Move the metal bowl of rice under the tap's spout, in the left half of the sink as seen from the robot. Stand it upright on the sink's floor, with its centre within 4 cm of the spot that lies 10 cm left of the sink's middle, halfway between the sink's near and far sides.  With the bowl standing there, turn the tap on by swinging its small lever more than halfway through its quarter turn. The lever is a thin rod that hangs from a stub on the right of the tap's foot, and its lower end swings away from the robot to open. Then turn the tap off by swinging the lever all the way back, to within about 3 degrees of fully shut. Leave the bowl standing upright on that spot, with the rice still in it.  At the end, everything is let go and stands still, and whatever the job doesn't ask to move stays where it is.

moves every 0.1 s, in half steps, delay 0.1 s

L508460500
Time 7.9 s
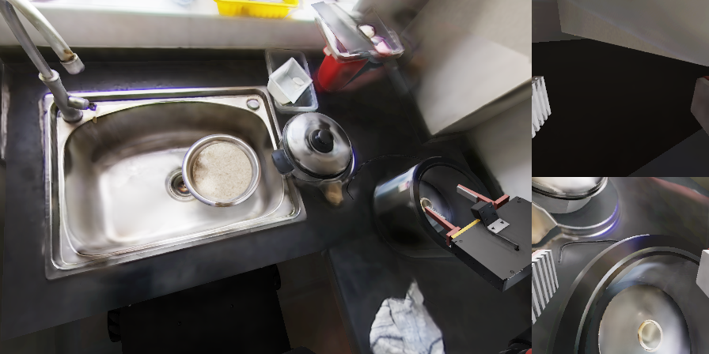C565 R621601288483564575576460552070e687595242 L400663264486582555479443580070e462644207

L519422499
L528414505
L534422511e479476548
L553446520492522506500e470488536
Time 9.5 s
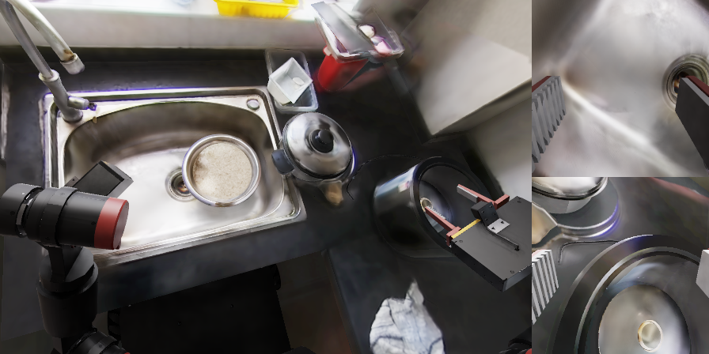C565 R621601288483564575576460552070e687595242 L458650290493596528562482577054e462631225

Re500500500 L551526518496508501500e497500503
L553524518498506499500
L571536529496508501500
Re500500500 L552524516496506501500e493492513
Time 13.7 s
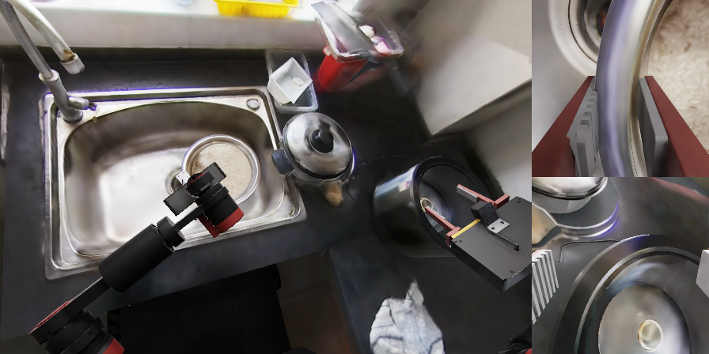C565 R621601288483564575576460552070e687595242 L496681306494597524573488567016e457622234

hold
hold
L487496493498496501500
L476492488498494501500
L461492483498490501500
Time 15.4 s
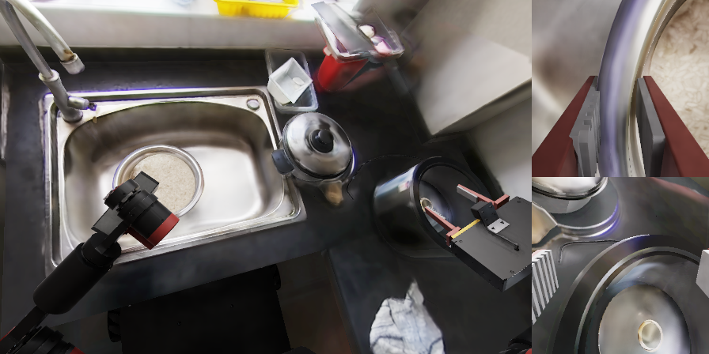C565 R621601288483564575576460552070e687595242 L456678289482598512548498588015e439637227

L463502484498488499500
L481502493
L494502498
hold
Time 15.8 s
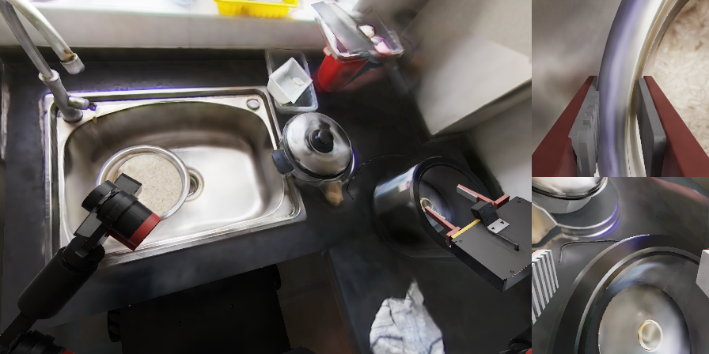C565 R621601288483564575576460552070e687595242 L451678287482598510543499590016e436639225

hold
L498500499502500501515
L498500499502500501515
L500500500500498500509
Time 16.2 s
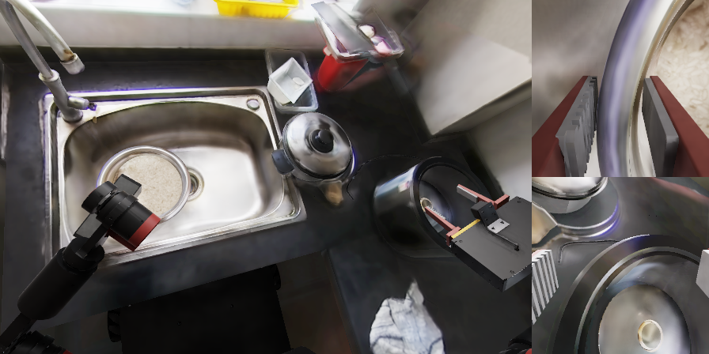C565 R621601288483564575576460552070e687595242 L451679286481598510543499590030e436639225

hold
hold
hold
L499472502
L501442504
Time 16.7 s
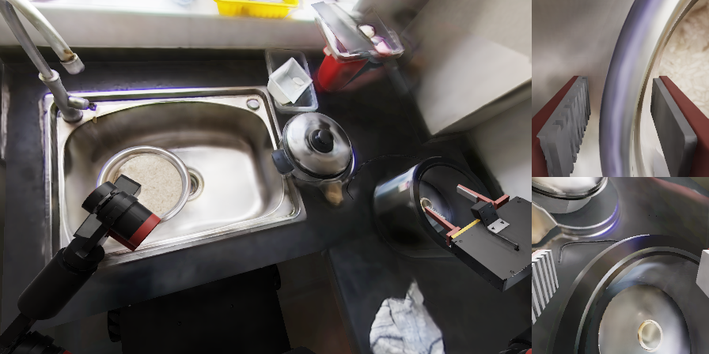C565 R621601288483564575576460552070e687595242 L450677286481598509542500591030e436637226

L501438521504506509500
L497444536508512519500
L489454557514520533500
L485460573519526544500
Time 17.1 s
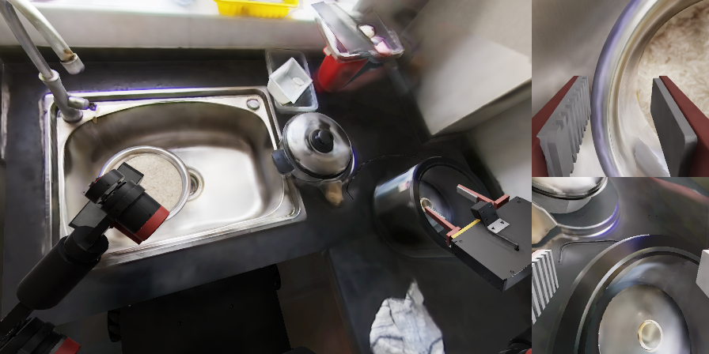C565 R621601288483564575576460552070e687595242 L450665293469593517550501586030e437631232

L485464579521528547500
L484464583521530547500
L485464581521530547500e519490505
L483462580521528547500e523502498
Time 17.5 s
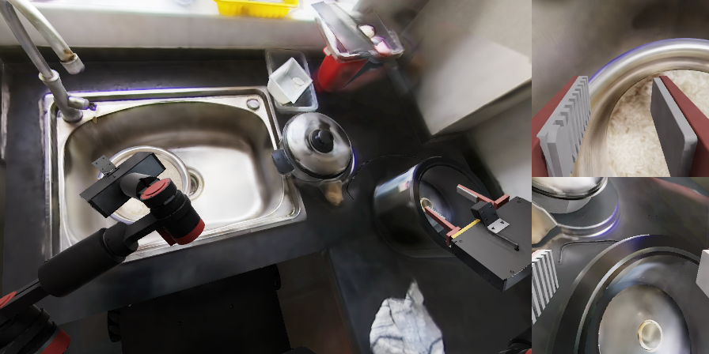C565 R621601288483564575576460552070e687595242 L446657311445573539566510574030e438625237

L488466577519528544500
L487464579519528546500
L485462581521528547500e499504498
L485462579521530547500e499518487
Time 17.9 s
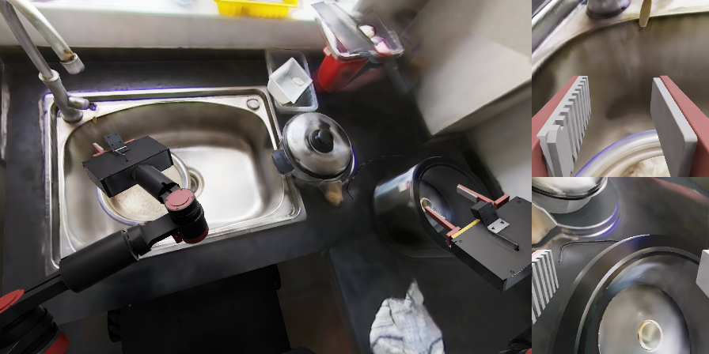C565 R621601288483564575576460552070e687595242 L444649328435544562575525561030e439625237

L493484542509516527500
L497498510502504507500
hold
hold
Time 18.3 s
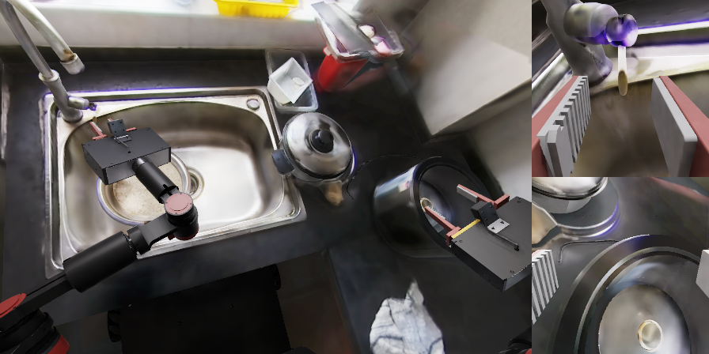C565 R621601288483564575576460552070e687595242 L443647333435534568576531557030e438626236

hold
hold
L485510517500500500495
L473522532500500500495
L471522530500498500493
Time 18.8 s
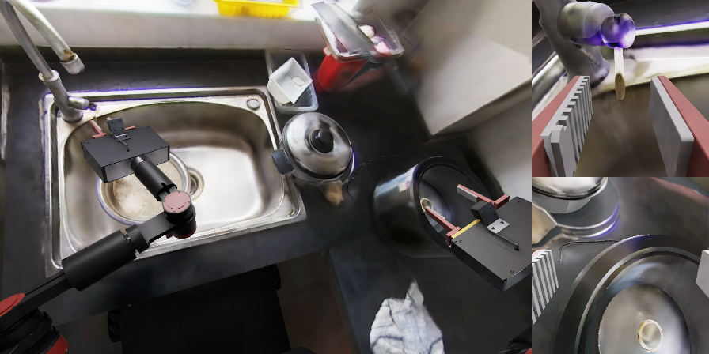C565 R621601288483564575576460552070e687595242 L440649337435534568576531557027e438626236

L475518522500500500495e513512489
L481512518e517518484
L486512513
L494504509500500500495
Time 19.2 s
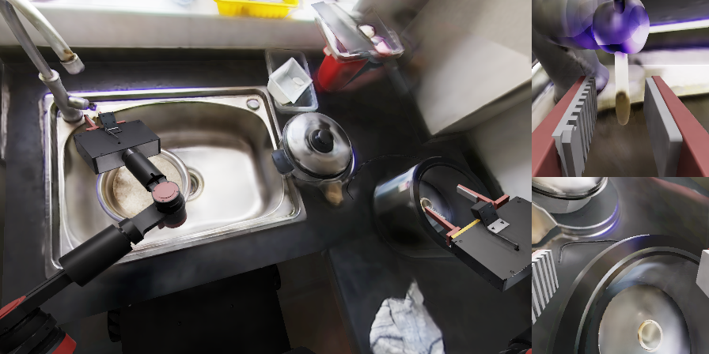C565 R621601288483564575576460552070e687595242 L435653340435534568576531557023e439627235

L498502501500500500495
L500498500500500500493
L500500500500500500493
L502500501500500500493
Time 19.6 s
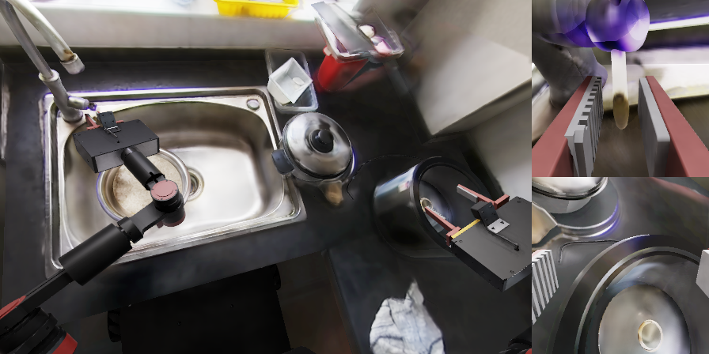C565 R621601288483564575576460552070e687595242 L435653341435534568576531557015e439627235

L500500500500500500494
L500500500500500500495
L500500500500500500495
L500500500500500500495
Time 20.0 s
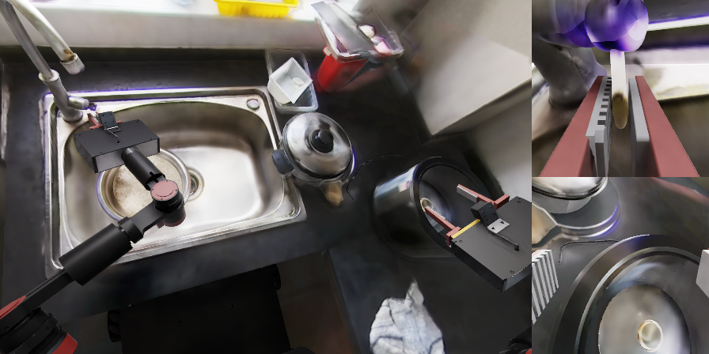C565 R621601288483564575576460552070e687595242 L435653341435534568576531557008e439627235

L500500500500500500495
L500500500500500500495
L500500500500500500506
hold
hold
